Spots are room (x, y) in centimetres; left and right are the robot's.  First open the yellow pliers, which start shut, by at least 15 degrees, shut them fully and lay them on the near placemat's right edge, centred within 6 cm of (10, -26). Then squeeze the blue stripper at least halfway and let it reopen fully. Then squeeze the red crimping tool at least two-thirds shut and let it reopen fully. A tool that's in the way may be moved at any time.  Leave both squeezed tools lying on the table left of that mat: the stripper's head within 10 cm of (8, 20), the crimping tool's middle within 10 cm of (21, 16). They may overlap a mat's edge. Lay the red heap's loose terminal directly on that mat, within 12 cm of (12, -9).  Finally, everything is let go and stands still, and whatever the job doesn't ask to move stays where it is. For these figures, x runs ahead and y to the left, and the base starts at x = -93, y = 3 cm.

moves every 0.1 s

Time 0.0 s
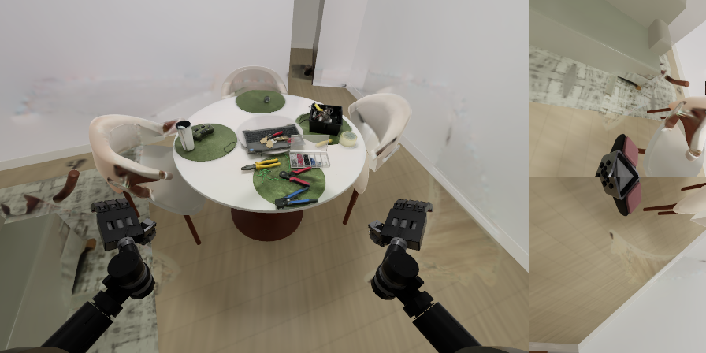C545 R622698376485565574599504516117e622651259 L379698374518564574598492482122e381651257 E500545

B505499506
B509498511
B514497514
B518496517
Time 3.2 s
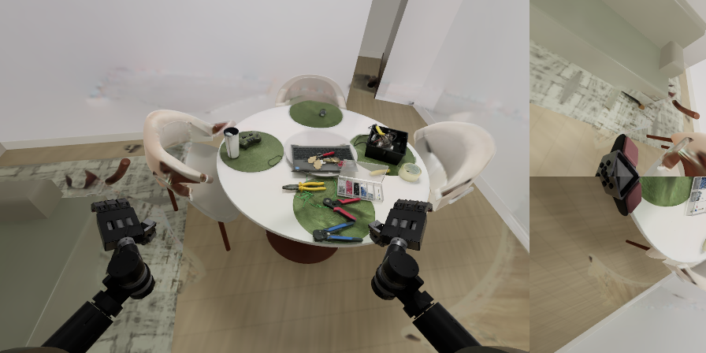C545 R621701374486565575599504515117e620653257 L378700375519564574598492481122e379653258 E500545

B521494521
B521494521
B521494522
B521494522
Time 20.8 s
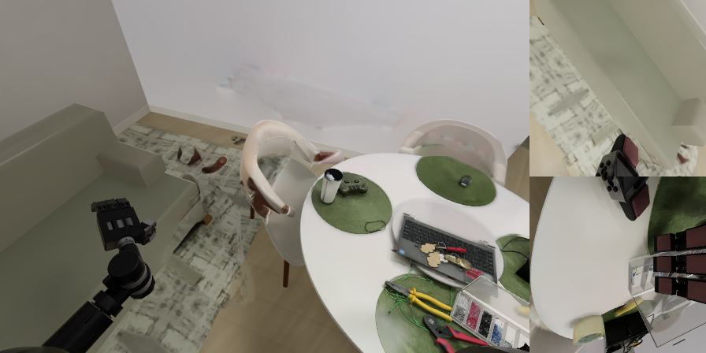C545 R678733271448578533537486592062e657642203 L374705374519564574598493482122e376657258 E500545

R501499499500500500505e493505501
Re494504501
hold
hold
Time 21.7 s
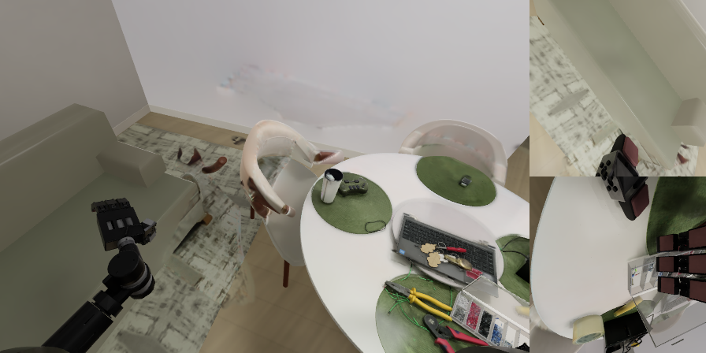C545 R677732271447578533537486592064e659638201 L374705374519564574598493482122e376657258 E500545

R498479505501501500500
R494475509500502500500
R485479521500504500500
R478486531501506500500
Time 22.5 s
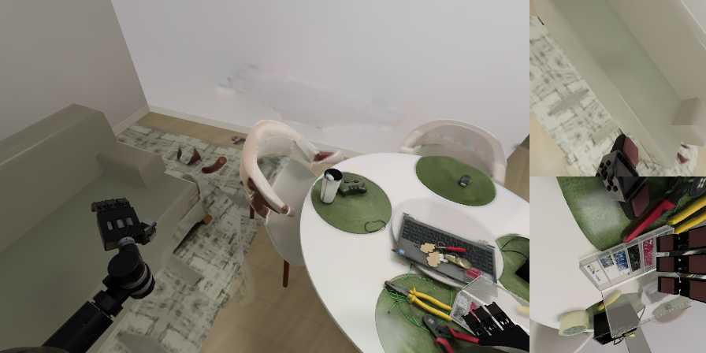C545 R660723296456579542554486583065e664628192 L374705374519564574598492482122e376657258 E500545

R467497545501509501500e478523506
R466497545501510501500
R466497546501510501500
R466497546500510501500
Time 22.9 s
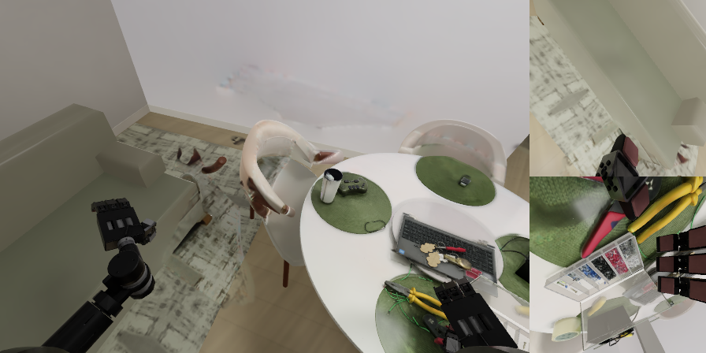C545 R646722315463579548565485574065e650639195 L374705374519564574598492482122e376657258 E500545

R470497543500509501500
R471497541501509502500e453528519
R479497529501507501500
R485498519501504501500
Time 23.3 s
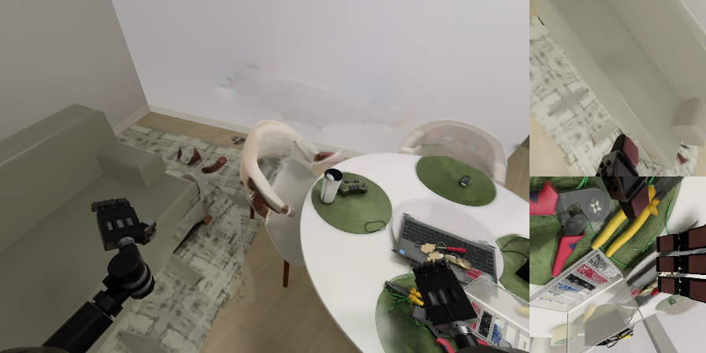C545 R635722329468579552573486567065e633650201 L374705374519564574598492482122e376657258 E500545

R494499509
R499499502
hold
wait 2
R500506501
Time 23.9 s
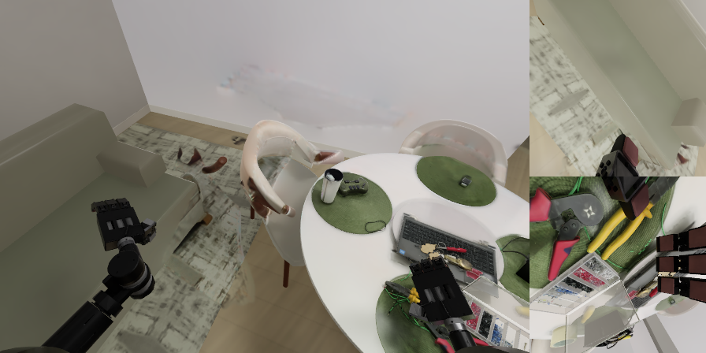C545 R634722331468578553574486566065e631651203 L374705374519564574598492481122e376657258 E500545

R499513502
R498519502
R498524501
R499519501
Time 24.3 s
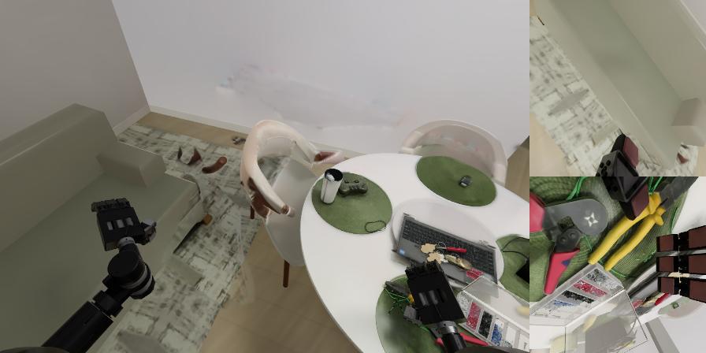C545 R633730331468578553574486566065e631653207 L374705374519564574598492482122e376657258 E500545

R500513501
R501508501500500500491
R501504501499500500491
R500502501499500500488
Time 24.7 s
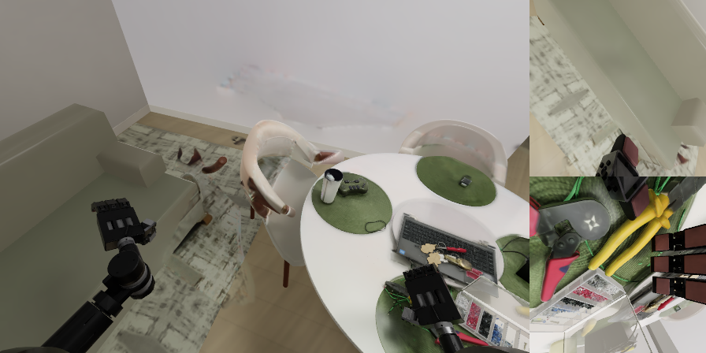C545 R634734331468579552574486566049e631654209 L374705374519564574598492482122e376657258 E500545

R500501501500500500486
R500500500500500500486
R500500500500500500485
hold
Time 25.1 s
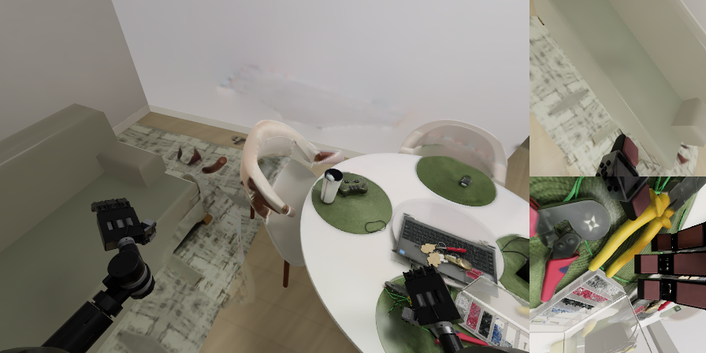C545 R634734331468579552574486566028e631654210 L374705374519564574598492482122e376657258 E500545

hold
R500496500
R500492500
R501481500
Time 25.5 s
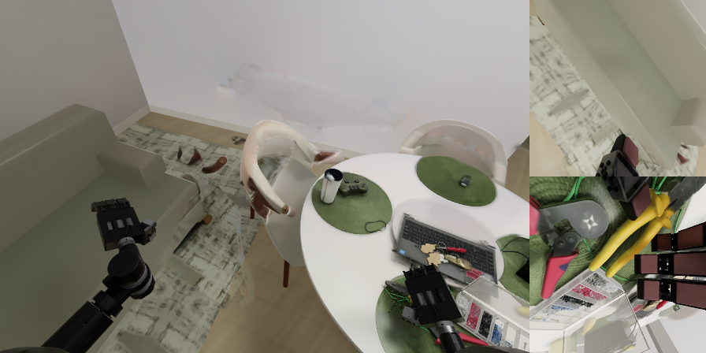C545 R633731331468579552574486566028e631653208 L374705374519564574598492482122e376657258 E500545

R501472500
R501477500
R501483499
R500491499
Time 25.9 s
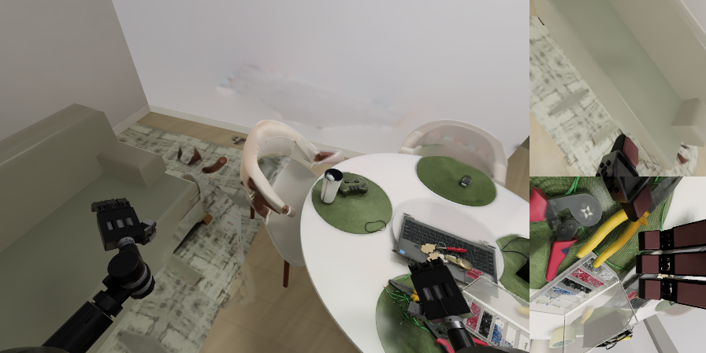C545 R634722331468579552574486566027e630651203 L374705374519564574598492482122e376657258 E500545

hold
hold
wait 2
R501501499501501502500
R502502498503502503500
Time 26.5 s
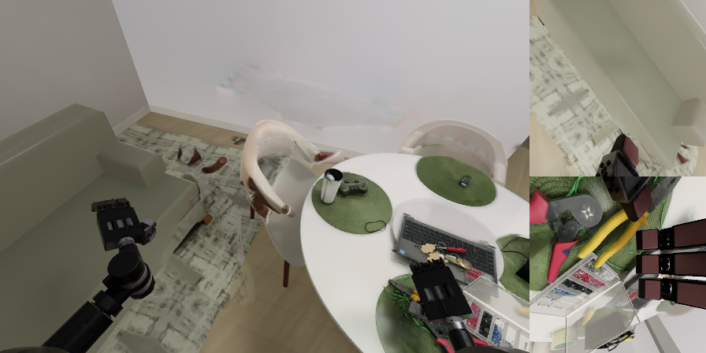C545 R634722331467578554575487565027e630651203 L374705374519564574598492482122e376657258 E500545

R503504497505503504518
R503505496506504506518
R503505495506504506519
R504504495507505506513
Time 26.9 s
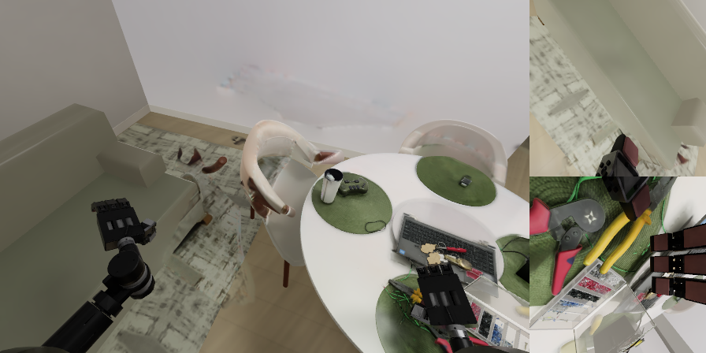C545 R635724329465569563580487559057e632652204 L374705374519564574598492482122e376657258 E500545

R503503497506504505510
R501503498504502504506
R501501499
hold
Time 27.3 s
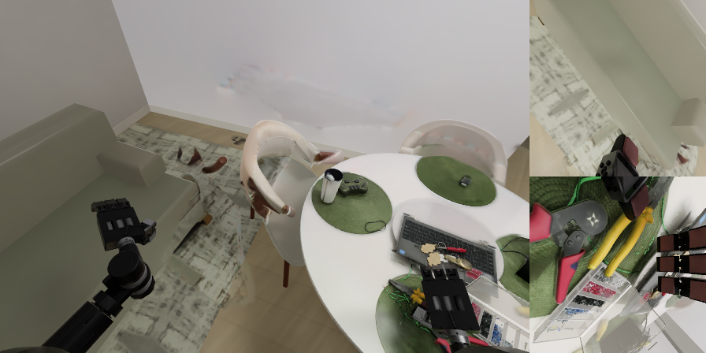C545 R636725329464565567582488556065e631652205 L374705374519564574598492482122e376657258 E500545

hold
hold
R501505499
R501510498499501500500
R501515498498501500500
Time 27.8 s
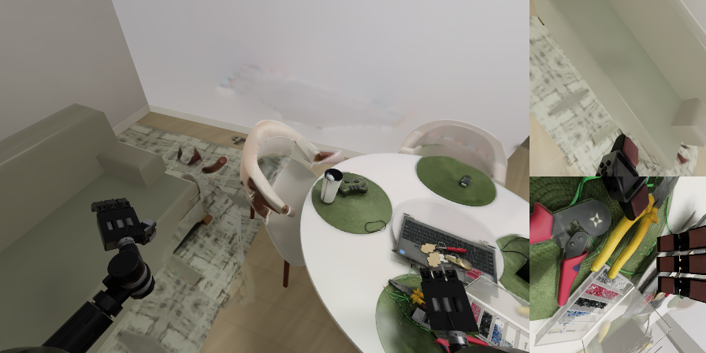C545 R636728328464565566582489556065e631653206 L374705374519564574598492482122e376657258 E500545

R501518498498501501500
R500515500
R499510501
R500505501500500500494
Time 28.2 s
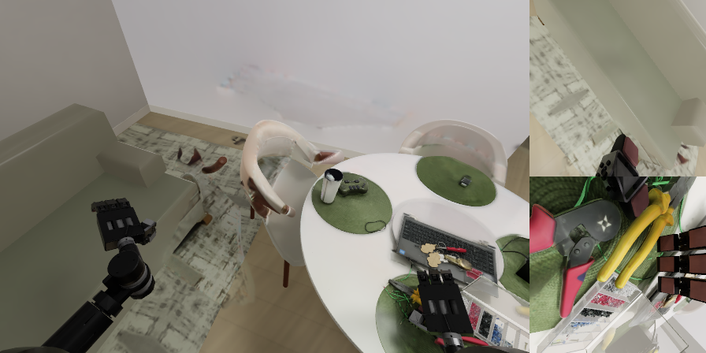C545 R637733328464566566583490555062e630654209 L374705374519564574598492482122e376657258 E500545

R501502501500500500494
R501501501500500500493
R501500502500500500492
R501500501500500500492
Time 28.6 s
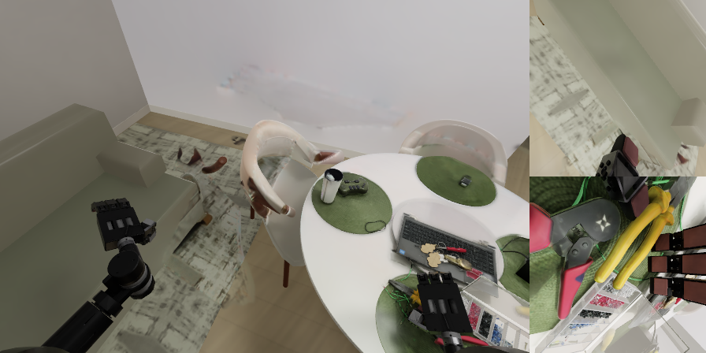C545 R637734328464566566583490555047e630655210 L374705374519564574598492482122e376657258 E500545

R501500500501500500491
R501500500501500501492
R500500501500500500492
hold
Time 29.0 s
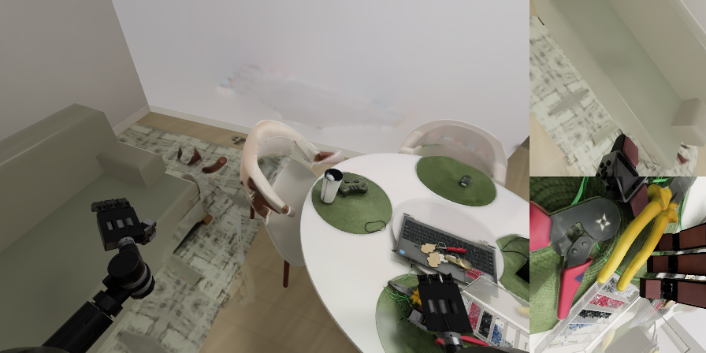C545 R637734328464566566583490555034e630655210 L374705374519564574598492482122e376657258 E500545

hold
hold
hold
hold
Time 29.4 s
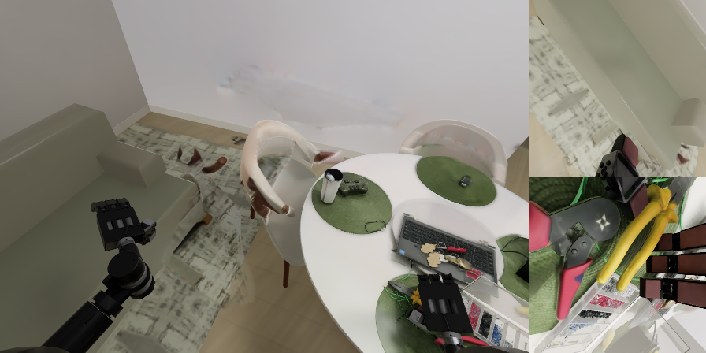C545 R637734329464566566583490555034e630655210 L374705374519564574598492482122e376657258 E500545

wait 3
R500499500
R500497500
R500494500
R501492500
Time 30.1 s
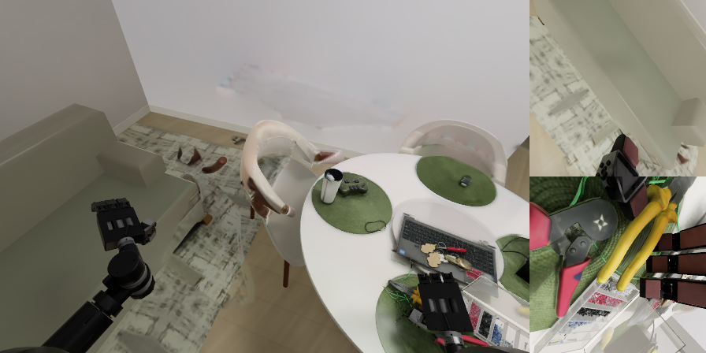C545 R637732329464566566583490555034e630654210 L374705374519564574598492482122e376657258 E500545

R501493499
R500495499
R500498500
hold
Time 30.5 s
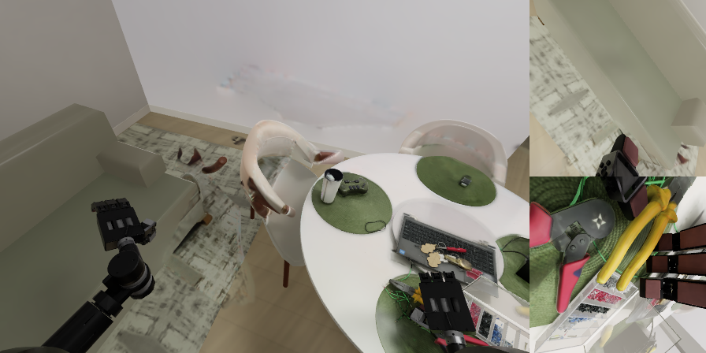C545 R637730328464566566583490555034e630654208 L374705374519564574598492482122e376657258 E500545

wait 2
R501497499
R501494499
R502490495
R504487491500499501500
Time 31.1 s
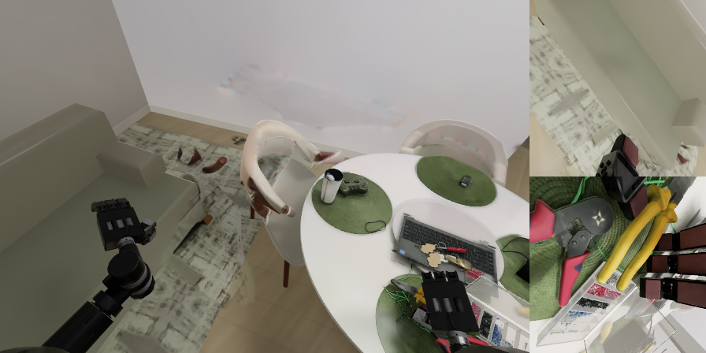C545 R637727327464566566583490555034e632652205 L374705374519564574598492482122e376657258 E500545

R511489482500496501500
R517493475500494500500
R522497468500493499500
R525500464500492499500
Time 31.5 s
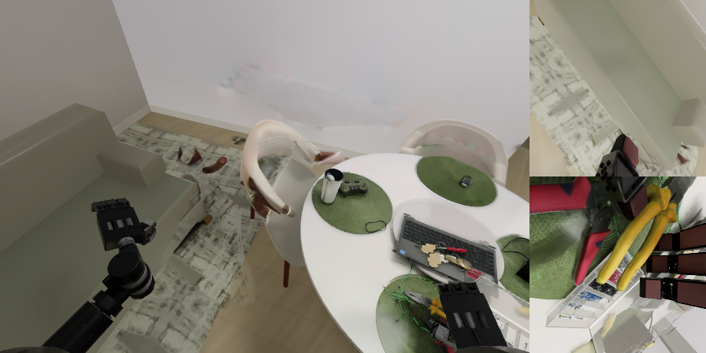C545 R645724316457565563577491563034e644645198 L374705374519564574598492482122e376657258 E500545

R527501462499491499500
R527501462499491500500
R526502462500491500500
R527502462500491499500
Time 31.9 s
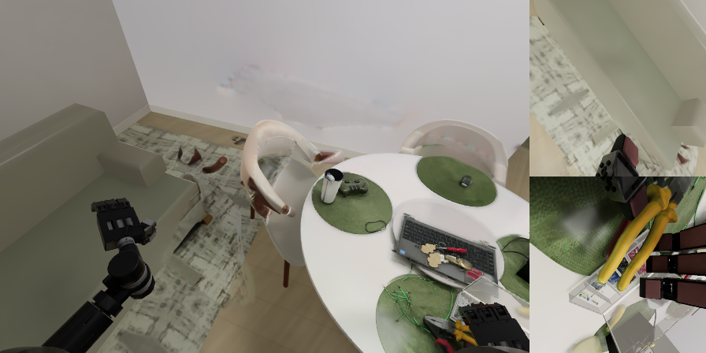C545 R656725300448564556568491572034e657636195 L374705374519564574598493482122e376657258 E500545

R527502462500491499500
R526501463500491499500e522487505
R526501463499491499500e519490507
R526501463499490500500
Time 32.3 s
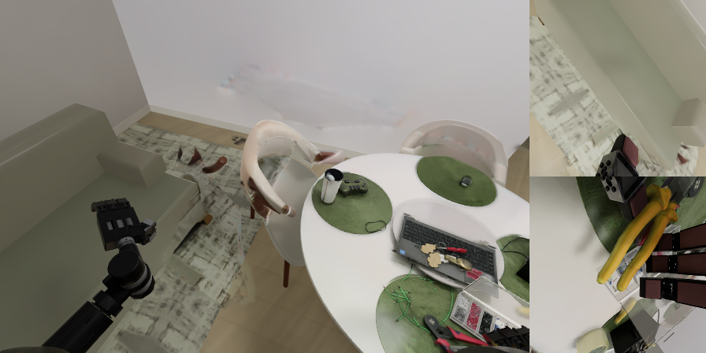C545 R667725283441564549558491581034e665631196 L374705374519564574598493482122e376658258 E500545

R525502464500491500500
R525504466500492499500
R517509475500494499500
R510515483500495499500
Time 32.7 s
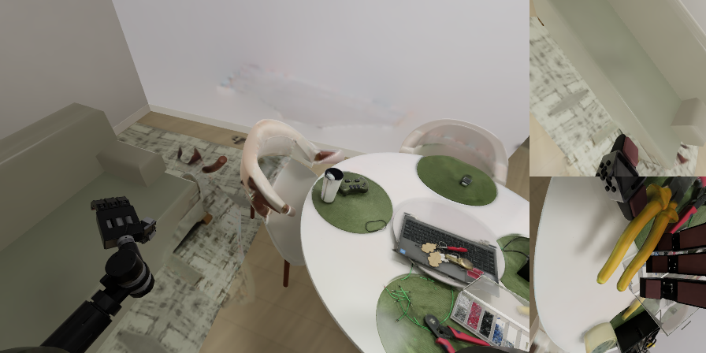C544 R682721273437565542549491587034e670630201 L380698376519564574598493481122e381654260 E500545

R506519491 L500503500
R503519497
R501515499 L499497500
R500511499 L499494500
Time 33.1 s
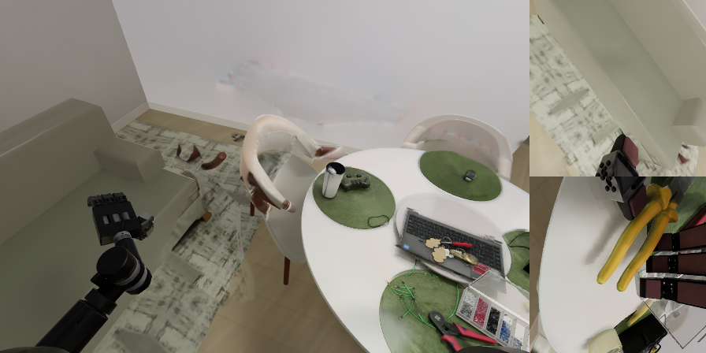C545 R682721268436565542548491587034e670630199 L379694375519564574598492481122e378655257 E500545

R500505499 L500490499
R500504499 L500493499
R500501499500500501518 L500494500
R500500498500500501518 L500495500
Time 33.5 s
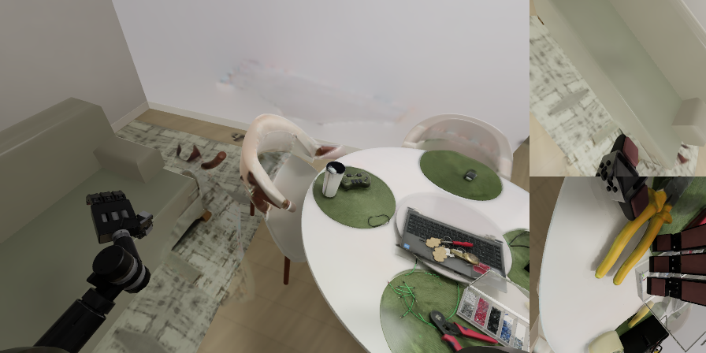C546 R684720268435565540546491588049e674629198 L379691367517564575598492483122e381655250 E500545

R500500498500499500515 L500497500
R500501498500499500510
R500501499500500500507
hold
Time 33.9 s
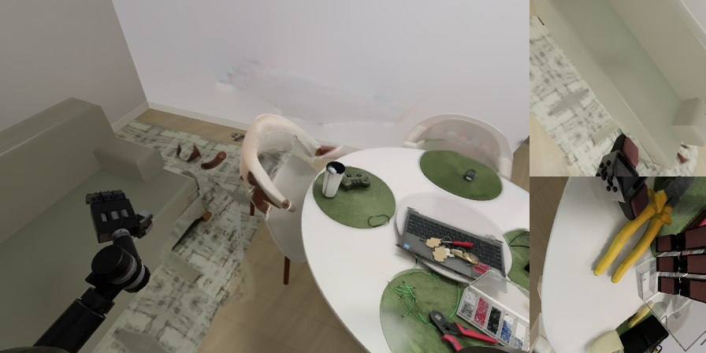C546 R684720267435565540545491589065e675629198 L379691367517564575598492483122e381654250 E500545

hold
hold
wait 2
R500497500
R500494499
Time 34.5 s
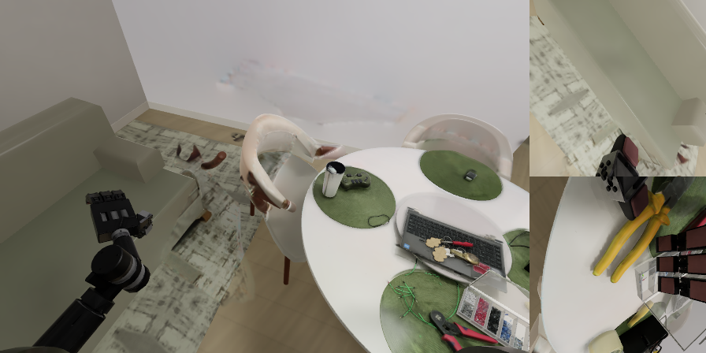C546 R684719267435565540545491589065e676627197 L379691367517564575598492483122e381654250 E500545

R499485498
R498477498
R486477499499501501505e514467479
R474481500498502501505e509469478
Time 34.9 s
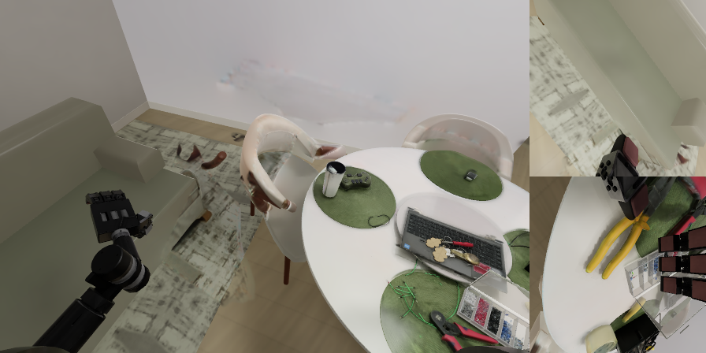C546 R679711267435565540546492588070e682616191 L379691367517564575598492483122e381654250 E500545

R462488501498503501506
R448495501497503503505
R443498502497503503506
R444499502497503503505
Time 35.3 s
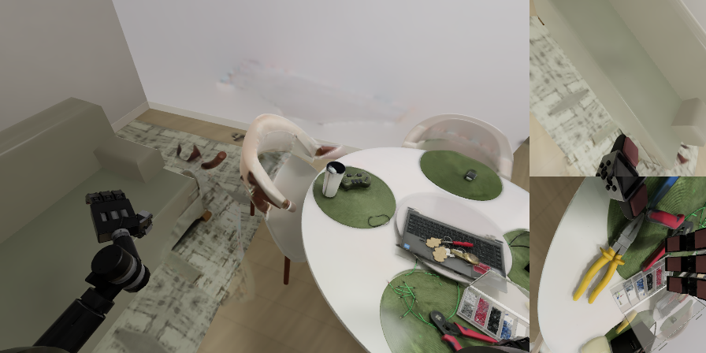C546 R658709267436566540550497586080e682610185 L379691367517564575598492484122e381654250 E500545

R443499501497503503506
R443499501498503503500
R448499502498503503505
R450500502497503502500
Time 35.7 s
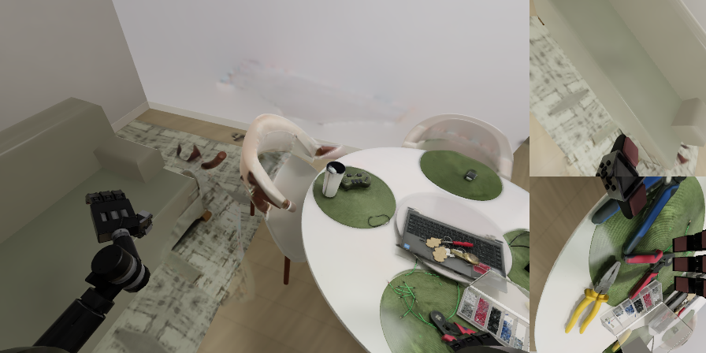C546 R634709267436566540554502584089e675613179 L379691367517564575598492484122e381654250 E500545

R464499502498502502500
R478499501
R490500500
R497500500
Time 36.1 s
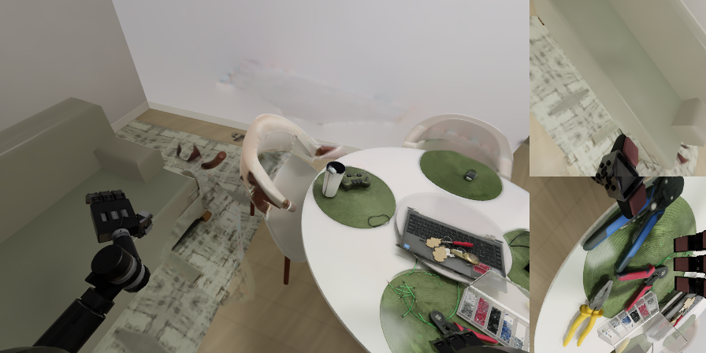C546 R626708267435565540555504583089e671615177 L379691367517564575598492484122e381654250 E500545

hold
hold
R499509498500502500500
R498517496
R497523497
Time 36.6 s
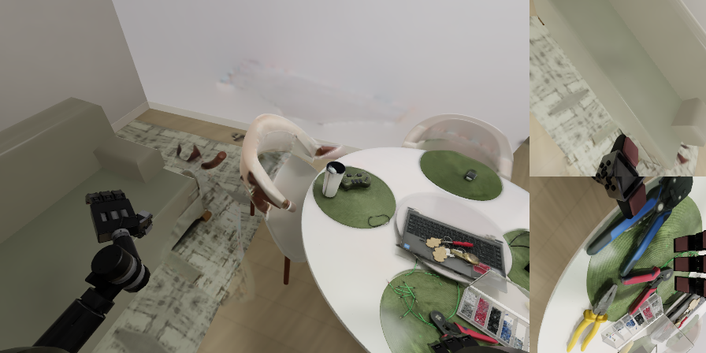C546 R625713266436565541556504582089e668618177 L379691367517564575598492484122e381654250 E500545

R498526498499501501500
R499519500500501500500
R499512501502500499500
R500506502504500499489
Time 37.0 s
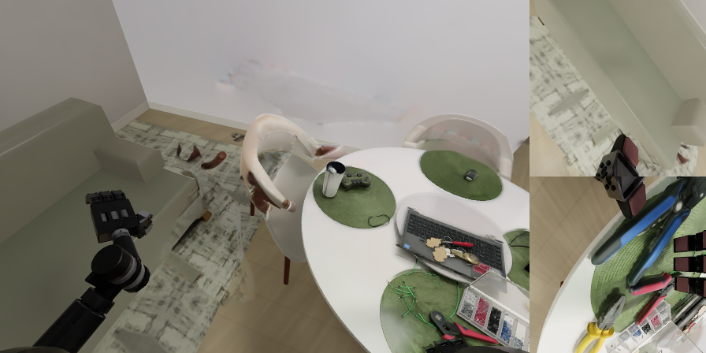C546 R625720266437564543557502582083e664624179 L379691367517564575598492484122e381654250 E500545

R501502503505500499489
R501502504505500499492
R501502504505500498490
R501501505503501499491
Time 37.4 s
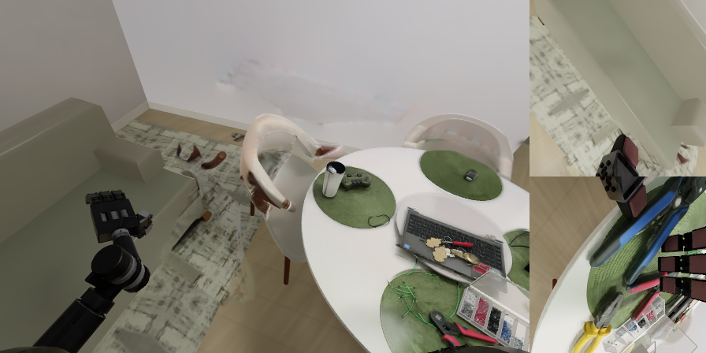C546 R626720268438562548557495582063e661628181 L379691367517564575598492484122e381654250 E500545

R501501505501501499489
R502501504501501499490
R501501503501501500488
R500501502500500500488
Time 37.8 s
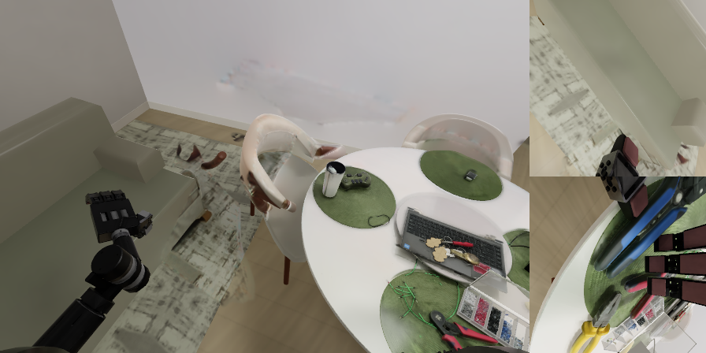C546 R626721269439562549558493581041e660629181 L379691367517564575598492484122e381654250 E500545

R500500501500500500487
hold
hold
hold
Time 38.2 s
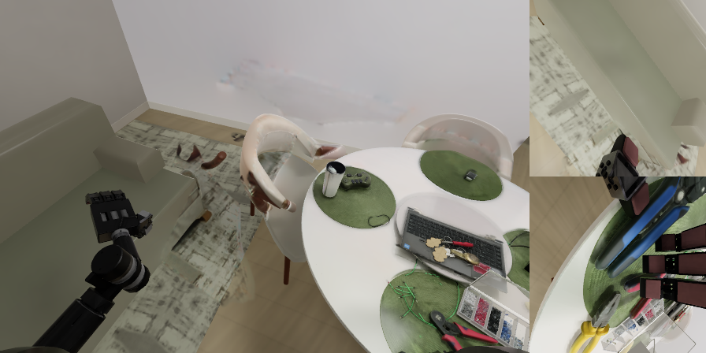C546 R626721269439562549558493581034e660629181 L379691367517564575598492484122e381654250 E500545

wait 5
R500497500
R500494500
R501492500
R500491500
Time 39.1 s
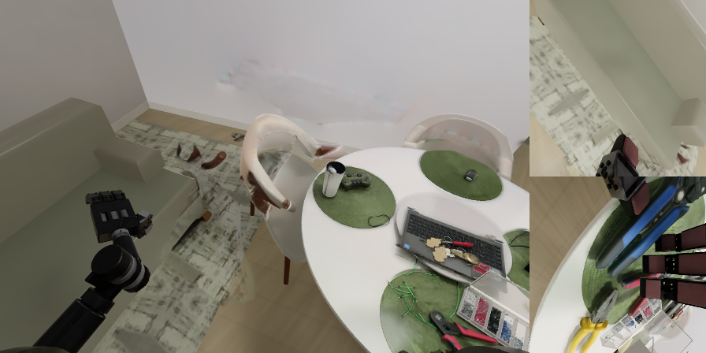C546 R626718269439562549559493581034e661627181 L379691367517564575598492484122e381654250 E500545

R500495500
hold
hold
hold
R496501505500502500500
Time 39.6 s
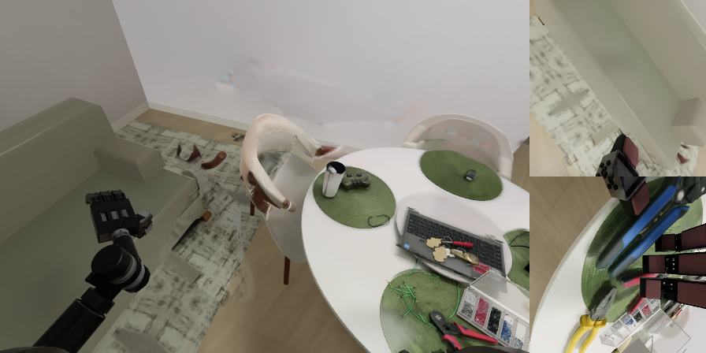C546 R626717270439562549559493581034e660627180 L379691367517564575598492484122e381654250 E500545

R493501510500504500500
R484500522500508501500
R477500531500512500500
R473499536501514501500
